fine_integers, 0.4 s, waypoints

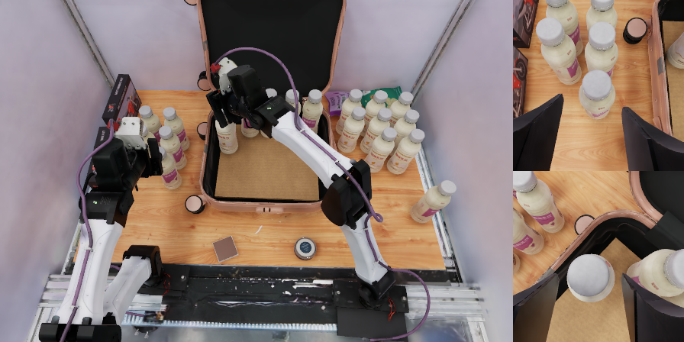R 429 138 257, 61 63 -49, 72 -69 0, 59. L 264 322 247, 92 5 -39, 5 -100 -1, 57. Camera -189 -25 961, 51 6 -86, 10 -100 -2
42945,13778,25724,-22230,-9481,-13058,5918,26404,32225,24696,-25873,-651,-17160,5657

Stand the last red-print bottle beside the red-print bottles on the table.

43791,14513,23795,-22169,-9492,-13123,5834,26398,32242,24675,-25874,-670,-17154,5650
